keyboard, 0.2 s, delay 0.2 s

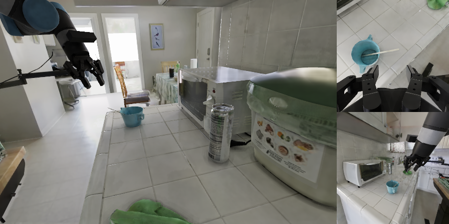R -279 114 597, 44 85 -28, -49 -4 -87, 50. Camera 305, -1 37 93, 100 4 0

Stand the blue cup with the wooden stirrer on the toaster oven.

> f6 w10 k1 e1 l1 x1
